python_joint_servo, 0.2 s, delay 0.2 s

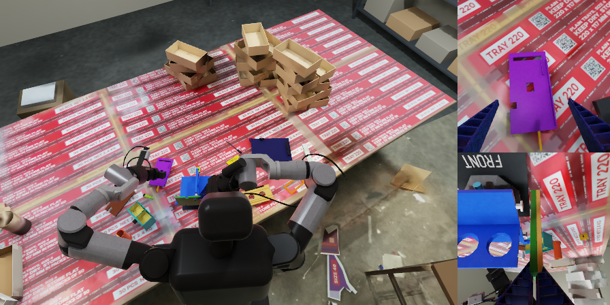R joints -100 -64 66 -125 -108 47 88, 272 82 172, 1 64 -77, -100 3 1, 6. L joints 63 119 61 -113 -86 -30 -113, 472 310 85, 61 -23 -76, -28 -96 6, 100. Camera -200 -37 1220, 55 -1 -83, -6 -100 -3
right.servo_j([-1.754, -1.120, 1.148, -2.183, -1.884, 0.820, 1.537])
right.gripper.move(0.006)
left.servo_j([1.095, 2.081, 1.058, -1.966, -1.506, -0.531, -1.978])
left.gripper.move(0.100)

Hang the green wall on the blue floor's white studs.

right.servo_j([-1.753, -1.120, 1.148, -2.181, -1.883, 0.822, 1.537])
right.gripper.move(0.000)
left.servo_j([1.089, 2.141, 1.022, -1.989, -1.684, -0.550, -2.196])
left.gripper.move(0.101)
